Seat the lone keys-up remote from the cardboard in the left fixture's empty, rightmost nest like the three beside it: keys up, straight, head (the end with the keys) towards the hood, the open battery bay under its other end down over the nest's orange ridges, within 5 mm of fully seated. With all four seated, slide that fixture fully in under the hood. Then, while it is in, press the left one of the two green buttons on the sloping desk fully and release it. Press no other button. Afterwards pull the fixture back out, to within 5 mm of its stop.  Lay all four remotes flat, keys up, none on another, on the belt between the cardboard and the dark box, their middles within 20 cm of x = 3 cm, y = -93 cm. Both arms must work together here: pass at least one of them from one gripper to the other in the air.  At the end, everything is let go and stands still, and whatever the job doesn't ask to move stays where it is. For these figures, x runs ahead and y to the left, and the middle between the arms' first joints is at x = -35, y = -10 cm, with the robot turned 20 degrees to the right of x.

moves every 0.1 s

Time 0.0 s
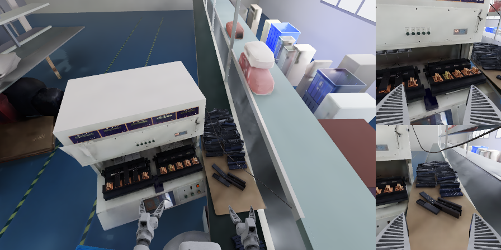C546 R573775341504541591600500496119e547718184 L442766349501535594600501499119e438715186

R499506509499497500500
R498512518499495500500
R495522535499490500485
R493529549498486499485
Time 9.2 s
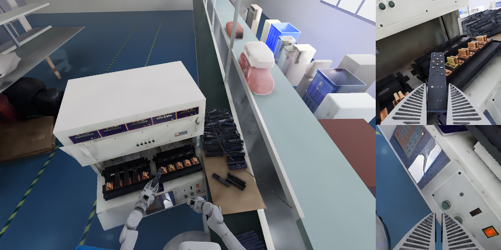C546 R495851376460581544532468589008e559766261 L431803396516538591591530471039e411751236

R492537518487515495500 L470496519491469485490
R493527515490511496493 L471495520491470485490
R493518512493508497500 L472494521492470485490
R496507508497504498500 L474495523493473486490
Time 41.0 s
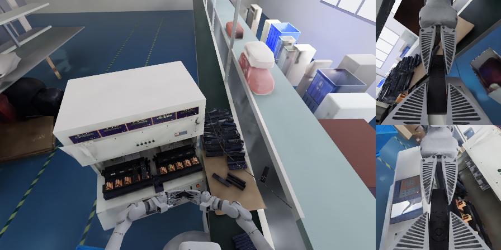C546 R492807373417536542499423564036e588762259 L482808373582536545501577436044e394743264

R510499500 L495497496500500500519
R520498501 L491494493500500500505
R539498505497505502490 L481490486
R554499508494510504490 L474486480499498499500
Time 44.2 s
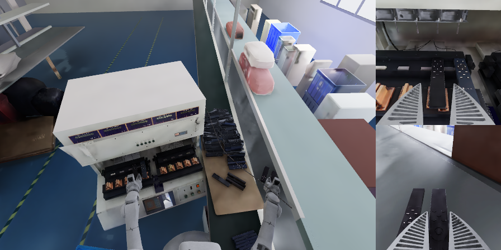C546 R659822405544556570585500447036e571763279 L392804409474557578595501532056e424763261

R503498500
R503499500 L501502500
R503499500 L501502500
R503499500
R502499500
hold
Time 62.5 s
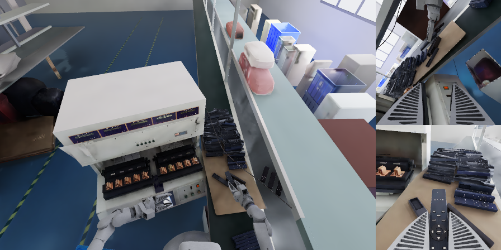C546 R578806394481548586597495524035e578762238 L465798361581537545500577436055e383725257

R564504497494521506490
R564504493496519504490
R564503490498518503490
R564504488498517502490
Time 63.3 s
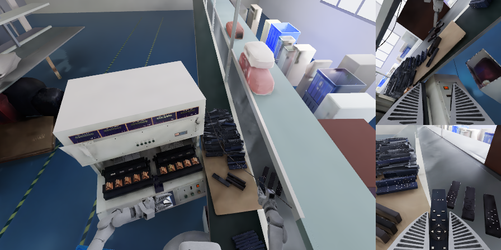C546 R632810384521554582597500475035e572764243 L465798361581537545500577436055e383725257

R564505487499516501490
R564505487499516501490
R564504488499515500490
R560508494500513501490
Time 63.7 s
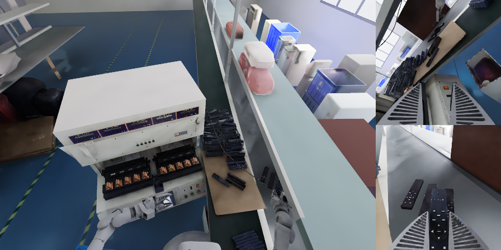C546 R658813377538556574589500455035e573765250 L465798361581537545500577436055e383725257

R558512498500511501490
R549514505500506500490
R541515509501503499490
R530512509
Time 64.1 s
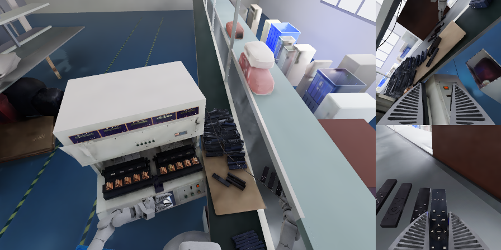C546 R676821377543556571585500448035e579764259 L465798361581537545500577436055e383725257

R522508508
R512502505
R505498503
R502497501
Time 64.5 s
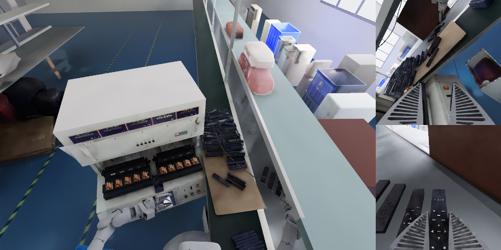C546 R680822379543556571585500447035e581764262 L465798361581537545500577436055e383725257

R502498501
R502498501
R501498500
hold
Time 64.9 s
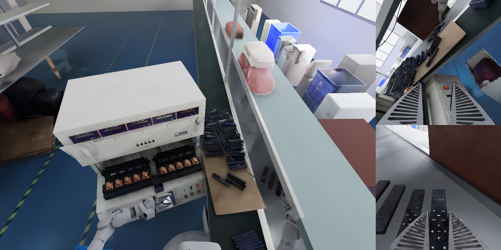C546 R680822379544556571585500447034e581764262 L465798361581537545500577436055e383725257

hold
hold
hold
R500507500499500499490
R500515500
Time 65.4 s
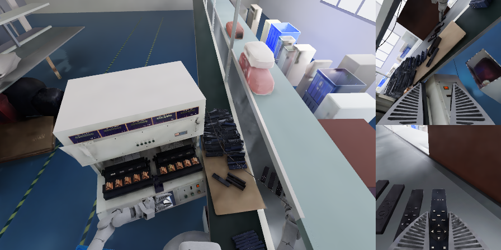C546 R681823379544556570585499447034e581764262 L465798361581537545500577436055e383725257

R499513500
R499507500
R499503501500500500514
R498502501499500500513
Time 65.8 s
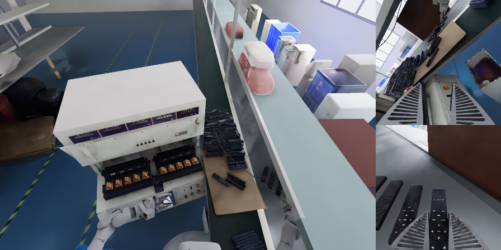C546 R681826378544556570585499447039e581764262 L465798361581537545500577436055e383725257

R495491497500500500512
R493481492
R490472483
R487466479
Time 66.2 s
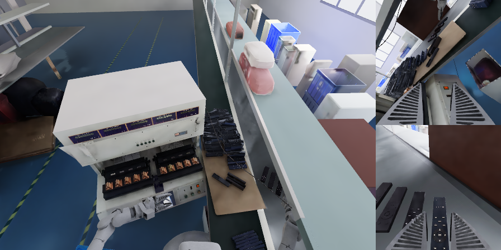C546 R678815375545555571585499447045e580764258 L465798361581537545500577436055e383725257

R488473482
R490483486
R494494492
R497500496
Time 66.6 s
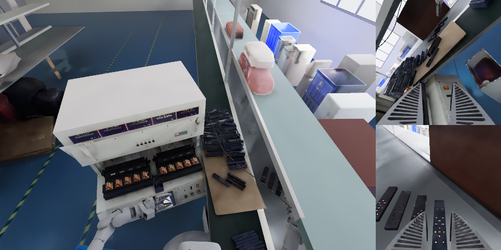C546 R676808371545555571585498447045e579764253 L465798361581537545500577436055e383725257

R498503498
R499503498
R499503498
R499503499
R499502499
hold
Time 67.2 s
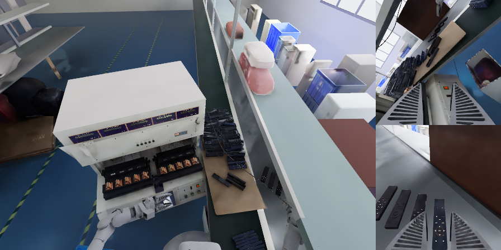C546 R675808371545555570585499447045e579764253 L465798361581537545500577436055e383725257

hold
hold
hold
hold
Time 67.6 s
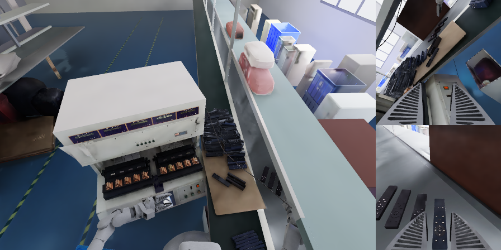C546 R675809371544555570585499447045e578764253 L465798361581537545500577436055e383725257

hold
hold
hold
hold
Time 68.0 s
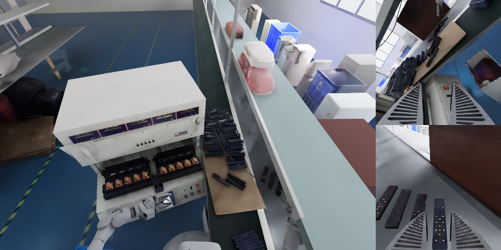C546 R675809371544556570585499447045e578764253 L465798361581537545500577436055e383725257

hold
hold
hold
hold
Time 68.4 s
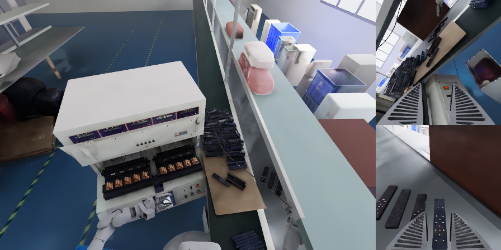C546 R675809371544556570585499447045e578764253 L465798361581537545500577436055e383725257

done
